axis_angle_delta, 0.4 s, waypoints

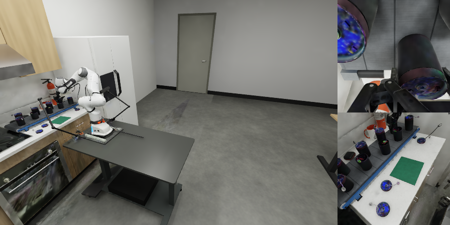R 719 -136 299, 42 -1 -91, -1 100 -1, 62. Camera -1264 1089 1081, 33 -83 -45, -93 -37 0

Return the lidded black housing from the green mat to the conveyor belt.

position: 0.8 -0.4 -0.4; rotation: 0.80 -0.17 -0.58 0.5; gripper: 2.2
